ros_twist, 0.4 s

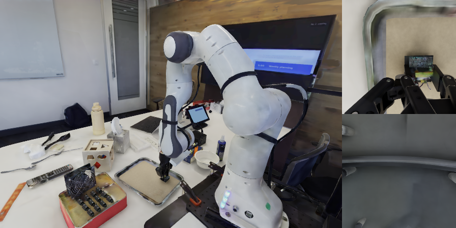R 387 -32 28, 0 1 -100, -17 99 1, 33. Camera -131 487 664, 65 -68 -35, -70 -71 6

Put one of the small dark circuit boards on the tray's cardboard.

twist: {linear: {x: 0.000, y: 0.000, z: 0.001}, angular: {x: 0.00, y: 0.00, z: 0.00}}
gripper: {position: 0.052}
